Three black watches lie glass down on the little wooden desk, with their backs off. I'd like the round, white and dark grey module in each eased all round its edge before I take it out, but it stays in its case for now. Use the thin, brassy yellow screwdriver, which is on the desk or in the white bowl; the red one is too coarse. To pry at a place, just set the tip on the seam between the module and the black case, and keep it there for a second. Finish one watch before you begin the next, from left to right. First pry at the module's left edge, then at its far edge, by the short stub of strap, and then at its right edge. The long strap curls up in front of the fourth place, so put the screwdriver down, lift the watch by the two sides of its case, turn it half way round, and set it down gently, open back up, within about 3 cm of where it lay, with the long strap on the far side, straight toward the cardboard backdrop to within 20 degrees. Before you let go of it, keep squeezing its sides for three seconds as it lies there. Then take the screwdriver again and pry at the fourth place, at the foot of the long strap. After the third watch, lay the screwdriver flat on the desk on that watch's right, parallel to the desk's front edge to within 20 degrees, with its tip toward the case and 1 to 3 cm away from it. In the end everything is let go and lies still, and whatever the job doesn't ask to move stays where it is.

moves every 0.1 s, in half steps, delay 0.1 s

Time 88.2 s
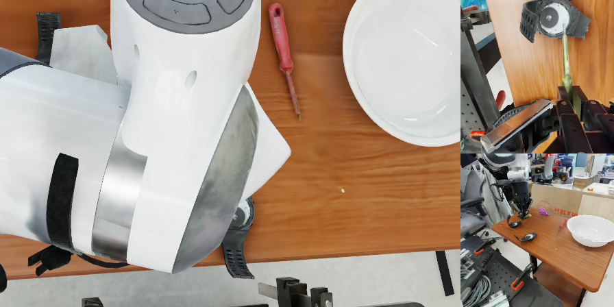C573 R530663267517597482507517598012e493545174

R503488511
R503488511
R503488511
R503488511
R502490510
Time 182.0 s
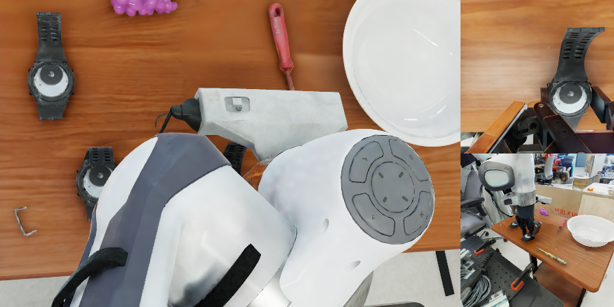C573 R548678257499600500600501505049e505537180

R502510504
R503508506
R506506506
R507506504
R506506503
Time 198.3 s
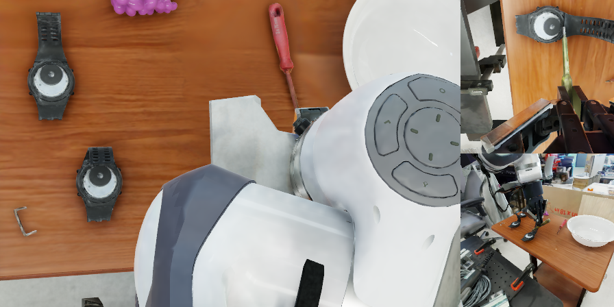C573 R561658263520598501493500600012e517525173

R506498497500502492490
R508496497501504493490
R507496498501504493490
R507496498500502494490
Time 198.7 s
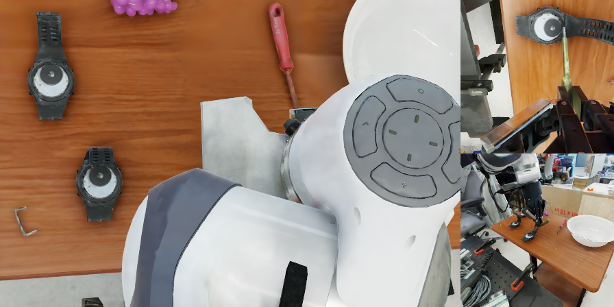C573 R561659263522598501494500600012e516526173

R506496497500502494490
R504498496
R503498497
R501500496
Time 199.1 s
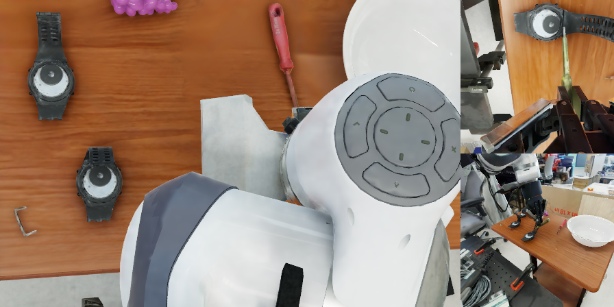C573 R562658263524597502494500600012e515526173

R501502496
R501502496
R501502496
hold
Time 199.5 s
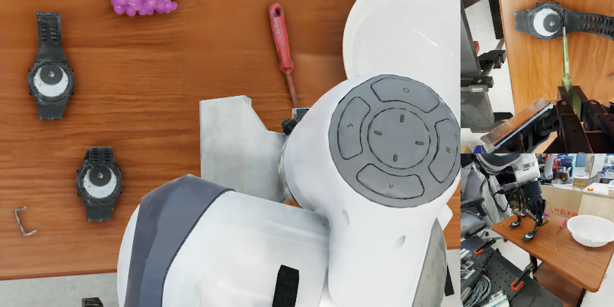C573 R562658263525597501495500600012e514526173

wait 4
R500502500
R500504500
R500504500
R500506500
R499506501
R499508501
R499508501
R497510503
R499510504
R499510504
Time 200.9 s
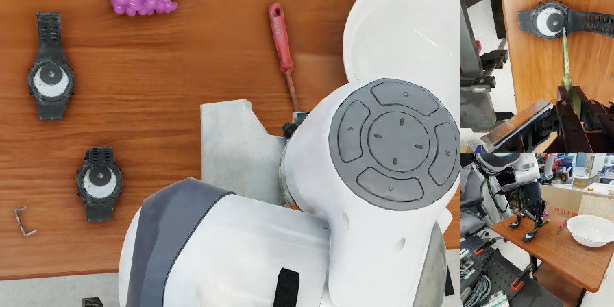C573 R562659262525597501495500600012e514526173

R500508506
R500508506
R500510506
R500510506
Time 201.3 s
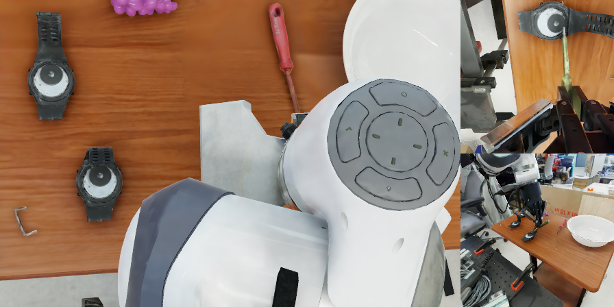C573 R562659262525597501495501600012e514526173

R500510506
R500508506
R499506504
R499506504
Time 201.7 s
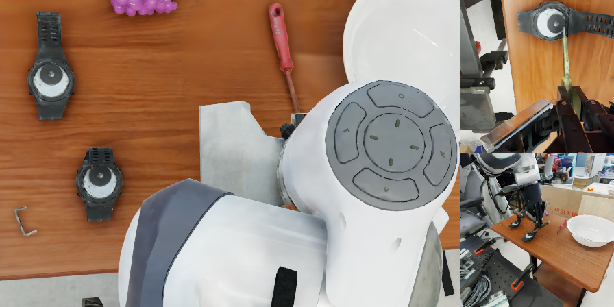C573 R562660262525597501495501600012e515526173

R499506504
R499506504
R500506503
R500504503
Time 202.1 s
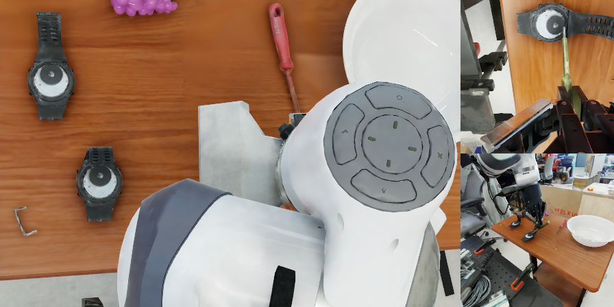C573 R562661262524597501495500600012e515527174

R500504503
R503504503
R503504503
R503504503
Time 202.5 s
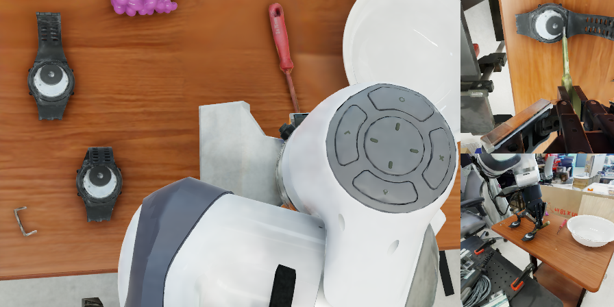C573 R562661263524597501495500600012e515527174

R503504503
R504504501
R504506501
R504506501
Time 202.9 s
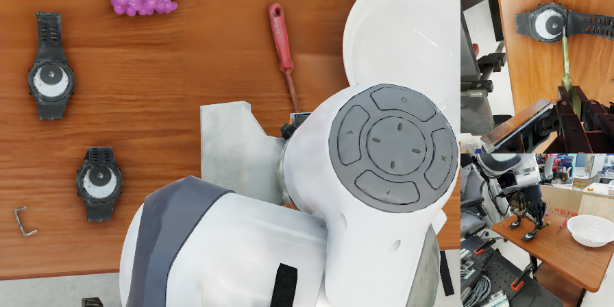C573 R562661263524597501495500600012e515527175

R504506501
R504504501
R503504500
R503504500
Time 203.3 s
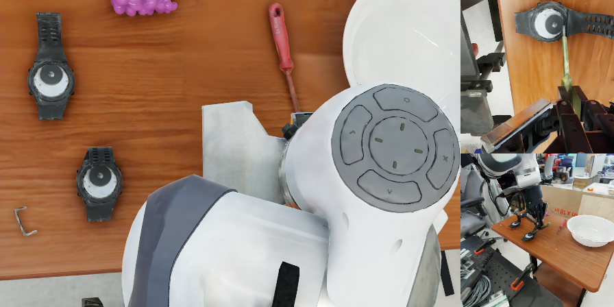C573 R563662263523597502495500600012e515527175

R503504500
R503504500
hold
hold
hold
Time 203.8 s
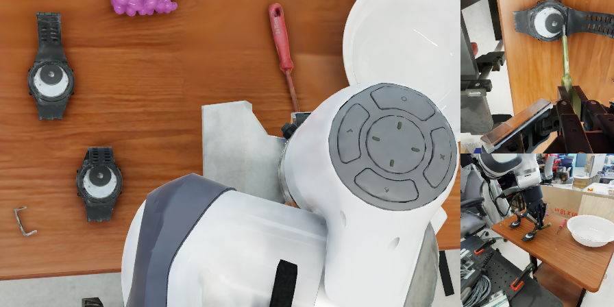C573 R563662263524597501495500600012e515527175

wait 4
R499490499
R499482499
R513468498500500503490
R528456499499500507490
